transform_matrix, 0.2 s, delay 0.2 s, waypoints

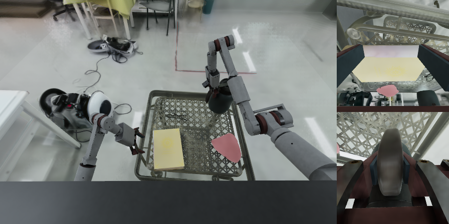R 694 -266 182, 6 -27 -96, 96 27 -1, 26. L 423 130 77, 5 -42 -90, 100 9 2, 78. Base. Head 0 55. Camera 113 -1 819, 58 0 -82, 0 -100 0
right matrix: -0.267 0.962 0.064 0.694 0.923 0.274 -0.269 -0.266 -0.276 -0.013 -0.961 0.182; gripper: 0.026
left matrix: -0.074 0.996 0.052 0.423 0.902 0.089 -0.423 0.130 -0.426 0.015 -0.905 0.077; gripper: 0.078
base: 0.000 0.000 0.000
head: 0.000 0.959

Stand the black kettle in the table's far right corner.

right matrix: -0.363 0.927 0.094 0.713 0.888 0.375 -0.267 -0.298 -0.283 -0.013 -0.959 0.168; gripper: 0.000
left matrix: -0.073 0.997 0.038 0.425 0.905 0.082 -0.417 0.122 -0.418 0.004 -0.908 0.026
base: 0.000 0.000 -0.001
head: 0.000 0.958
